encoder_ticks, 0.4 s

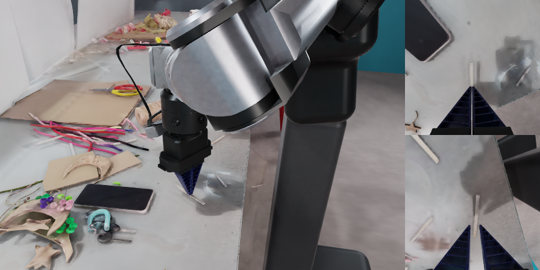R joints -55 -38 71 -132 -51 96 123, 182 -50 34, 0 0 -100, -92 38 0, 18. L joints -40 77 -59 -136 61 78 53, 210 251 39, 0 0 -100, -56 -83 0, 4. Camera 71 831 520, 16 -85 -50, -98 -19 0
1422,1621,2861,541,1473,3139,3448,18,1597,2925,1381,505,2747,2938,2647,4

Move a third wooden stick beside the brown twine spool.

1415,1629,2879,534,1482,3142,3528,19,1597,2925,1381,505,2747,2938,2647,0
